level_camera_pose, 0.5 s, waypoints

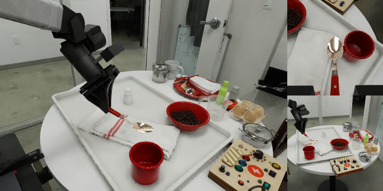R -97 295 428, 64 75 -18, -18 -8 -98, 13. Camera 449, 2 50 87, 100 -4 0
R476574357564575482482492402013

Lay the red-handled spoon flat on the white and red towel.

R478591376580552471465500406000
